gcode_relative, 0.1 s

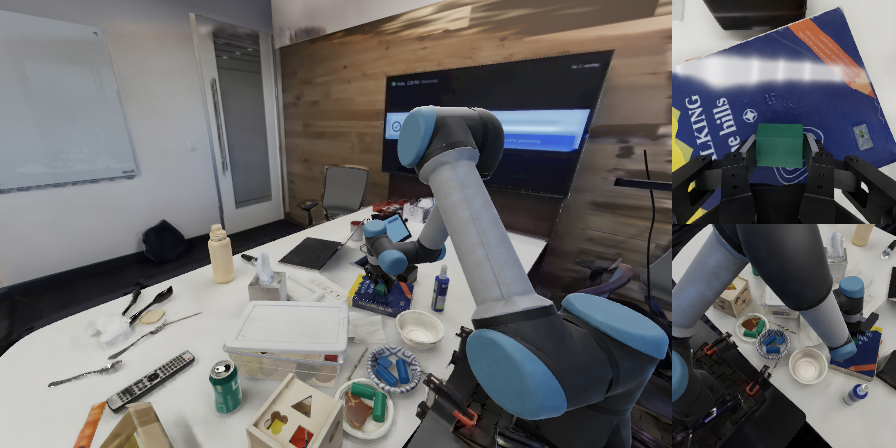R 548 -272 82, 1 -30 -95, -100 0 -1, 39. Camera 100 526 684, 61 -71 -36, -75 -66 1

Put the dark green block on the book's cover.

G91 G1 X0.0 Y0.0 Z0.0 A0.0 B0.0 C0.0 S0.3
